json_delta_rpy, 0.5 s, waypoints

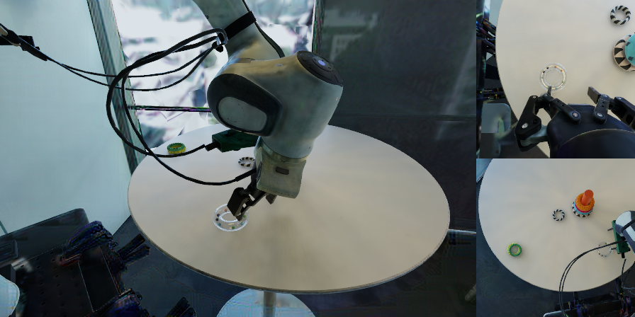R 494 -107 33, 3 39 -92, 100 -5 1, 88. Camera 190 -439 394, 55 70 -46, 78 -63 -2

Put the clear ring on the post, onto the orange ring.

{"arm": {"position": {"x": -35.8, "y": -3.2, "z": 1.1}, "rotation": {"roll": 0.8, "pitch": 0.5, "yaw": 8.4}}}
